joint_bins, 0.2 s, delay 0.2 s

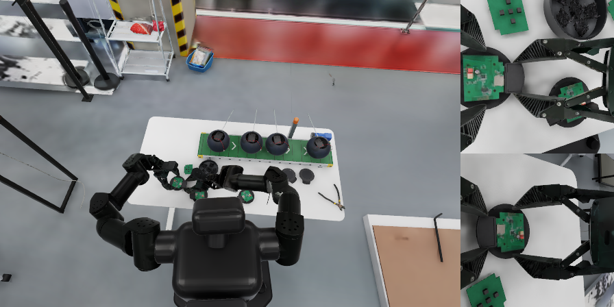R joints -61 -14 101 -76 -57 12 3, 417 197 13, 20 76 -61, 97 -24 1, 43. L joints -41 51 -56 -78 -3 -1 -72, 429 246 15, -11 -42 -90, -97 24 1, 71. Camera -147 -27 1395, 48 -2 -88, -2 -100 1

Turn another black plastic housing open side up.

127 126 128 124 127 129 127 152 128 131 130 122 132 132 125 190
